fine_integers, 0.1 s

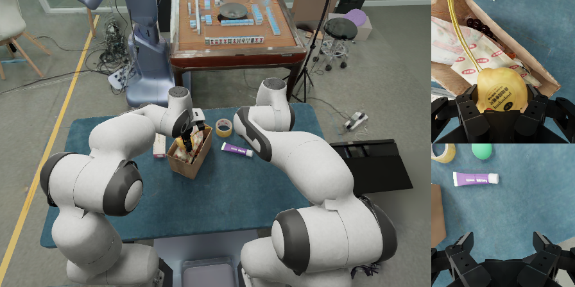R 437 -245 285, 0 0 -100, -41 -91 0, 85. L 513 59 190, 0 0 -100, -96 -27 0, 66. Camera -129 -33 1147, 55 -4 -83, -5 -100 1
43689,-24459,28487,-30684,6570,51,8496,51290,5877,18955,-24999,18962,-17,6647

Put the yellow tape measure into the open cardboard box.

43709,-24459,28504,-30693,6566,64,8500,51826,5436,17212,-25063,18846,-1,2665
